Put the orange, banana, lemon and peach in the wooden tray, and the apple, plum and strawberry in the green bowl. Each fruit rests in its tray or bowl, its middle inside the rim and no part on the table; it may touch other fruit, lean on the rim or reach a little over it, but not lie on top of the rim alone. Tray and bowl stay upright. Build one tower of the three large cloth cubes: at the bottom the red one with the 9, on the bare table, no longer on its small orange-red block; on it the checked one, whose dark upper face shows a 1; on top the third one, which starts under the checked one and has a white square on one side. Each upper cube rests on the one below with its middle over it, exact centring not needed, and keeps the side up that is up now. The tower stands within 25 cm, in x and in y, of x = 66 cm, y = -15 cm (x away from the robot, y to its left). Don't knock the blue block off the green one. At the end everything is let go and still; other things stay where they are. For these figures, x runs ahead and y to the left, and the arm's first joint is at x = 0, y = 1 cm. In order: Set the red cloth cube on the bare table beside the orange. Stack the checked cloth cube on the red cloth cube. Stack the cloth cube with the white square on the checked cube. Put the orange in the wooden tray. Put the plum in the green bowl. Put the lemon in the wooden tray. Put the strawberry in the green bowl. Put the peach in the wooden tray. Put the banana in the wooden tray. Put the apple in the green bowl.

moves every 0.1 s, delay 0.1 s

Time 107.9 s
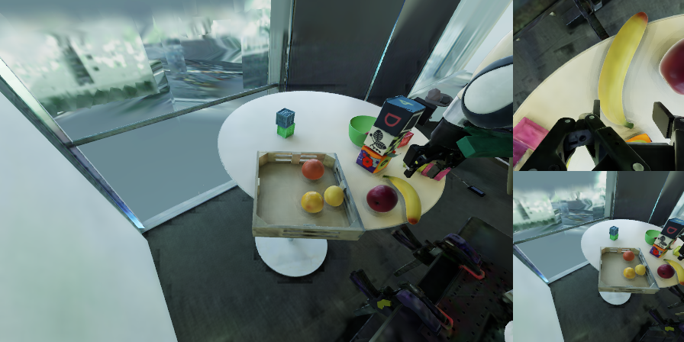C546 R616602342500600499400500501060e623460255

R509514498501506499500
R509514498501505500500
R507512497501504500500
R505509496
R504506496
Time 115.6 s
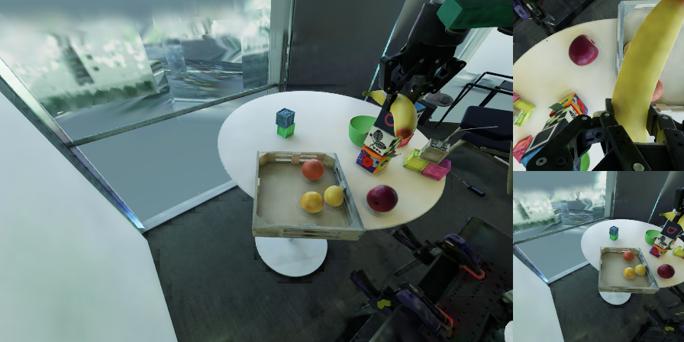C546 R574551344500600499400500505035e611463232

hold
R486500500
R472500500
R459500501
R453500503
R452500505
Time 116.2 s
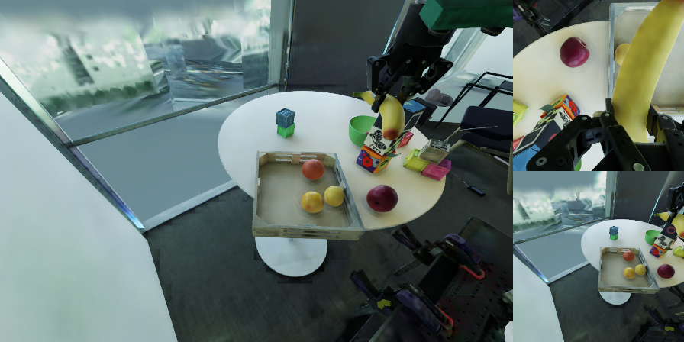C546 R564551343501600500400501505035e611462235

R452502507
R451503508
R450505509
R452514509
R454523509500500503490
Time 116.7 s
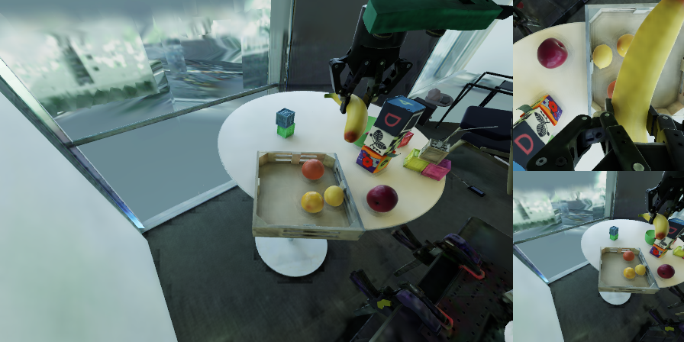C546 R547552343504600500400504505035e614462248

R456531508499500504490
R459538505498500506490
R460545503497500507490e526517576
R463550499496500506490
R468554497497499504490
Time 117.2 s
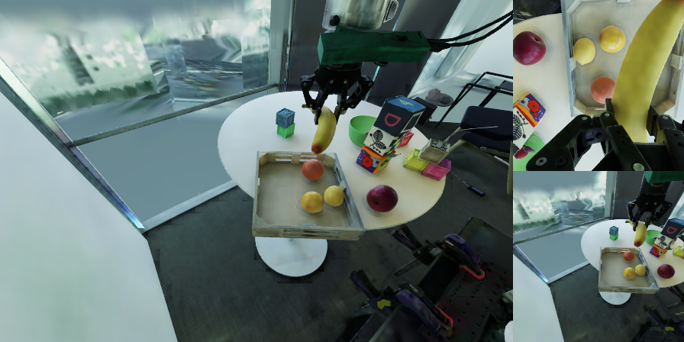C546 R537563347503600502400503506035e623464270

R472555496498499503490
R476554496499499503490
R479555496
R482557496
R484558494
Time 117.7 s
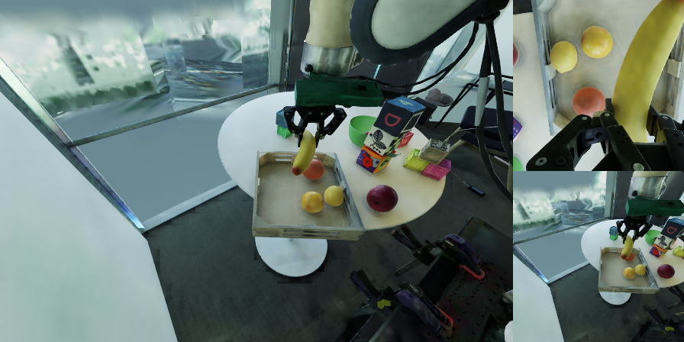C546 R531580347501600500400501507035e624471286

R486559493
R487559493
R487558493
R488558493e479521520
R488558493e477522519
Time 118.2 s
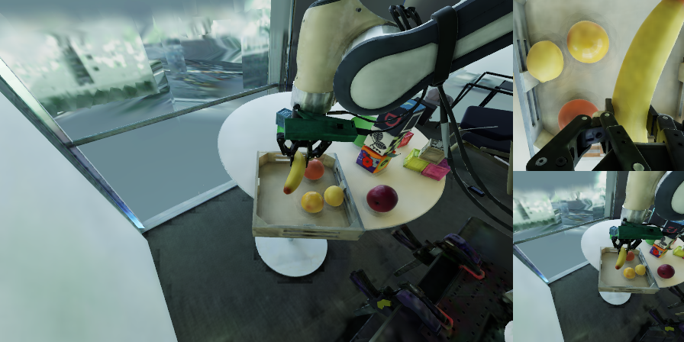C546 R529599348501600500400501507035e622479296

R489543493
R490539493
R491538495
R492536495
R492533494
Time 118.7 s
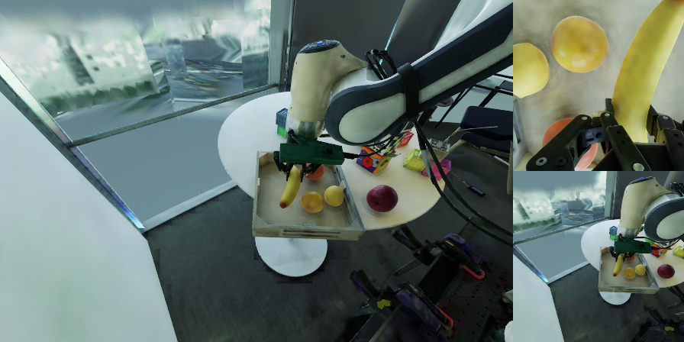C546 R528613348501600499400501507035e618484302

R491526493
R491519493
R492513493501498500519
R492510494501498500519
R493509493501498500519
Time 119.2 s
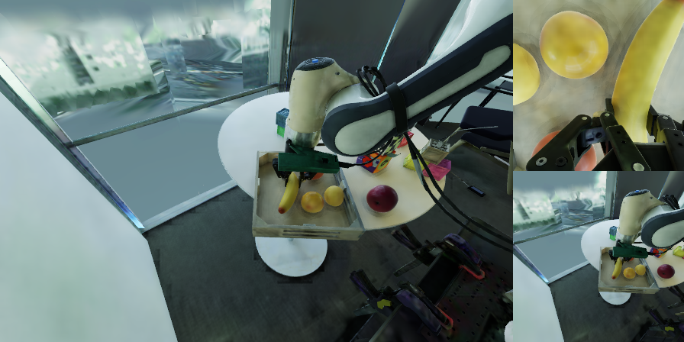C546 R528618348501600499400501507042e617488304

R494508493501498500511
R496502491
R498495489
R498483490
R500471491
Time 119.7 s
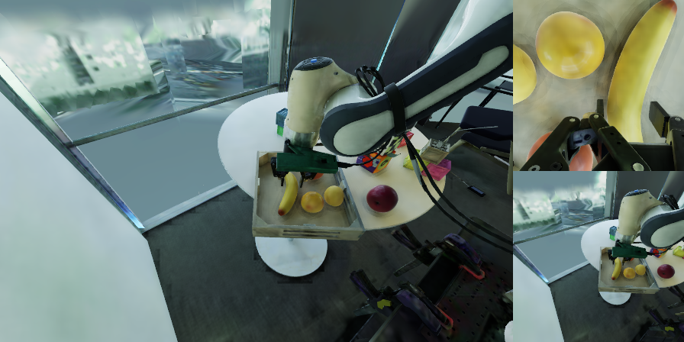C546 R527617348500600499400500507053e617486303

R515453488501495500500
R533441484500492499500
R550450480500490498512e524448444
R561466477500489497512e521451441
R564481475500489496510
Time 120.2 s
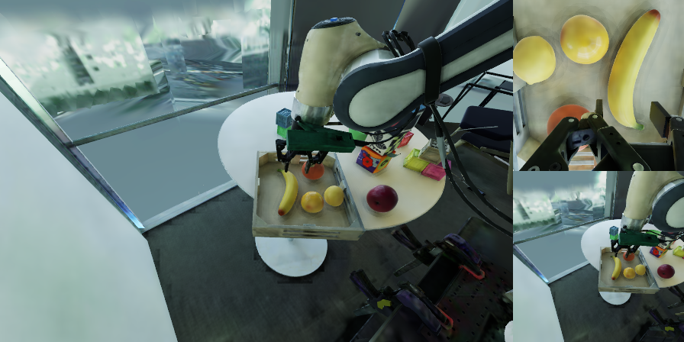C546 R533600348498600499400498500064e623477295

R561491474501489497500
R559496475501489498500
R558499476501489499500
R558500478502489499511
R559501479503489498511
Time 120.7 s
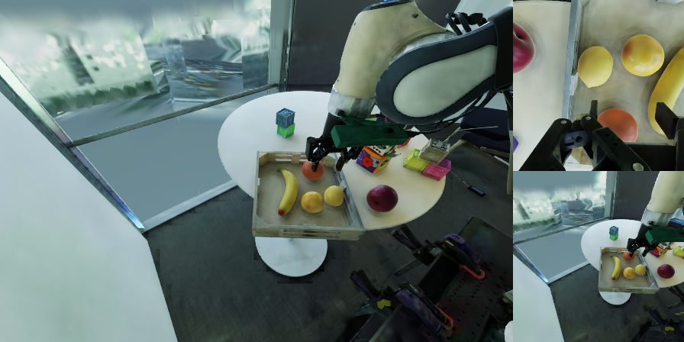C546 R551596343498600497401497488067e627467279

R559502481504490497509
R561503482504490496500
R563504485505490495500
R564503488507490495500
R562502490507490495512
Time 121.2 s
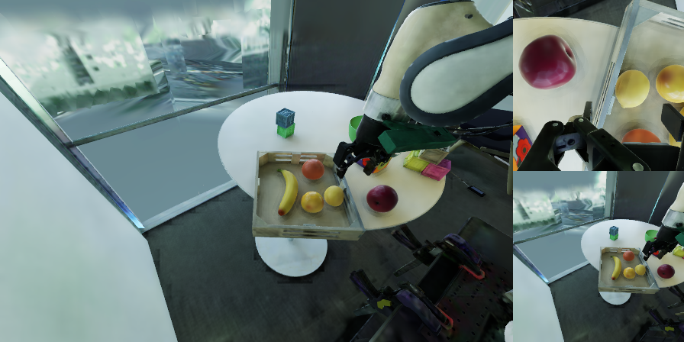C546 R568597336496600494403495476076e622461261

R557500493507491495512
R547499493507493496510
R534499494506495497500
R528500494505496498500
R524500494504496499500
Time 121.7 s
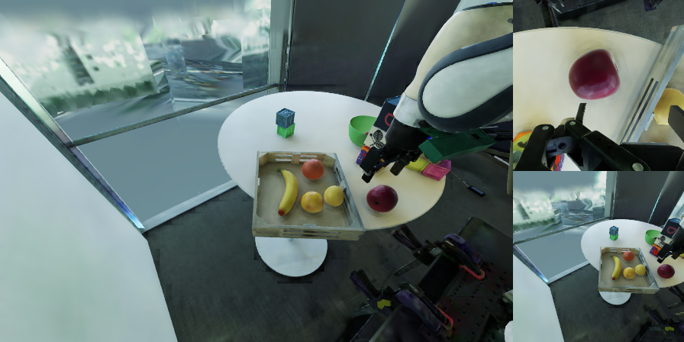C546 R582597335500600497405499467088e615461248

R523501494503497499500
R521501495503497499500
R519501495503497500500
R518501494503497500500
R518501494503498500500
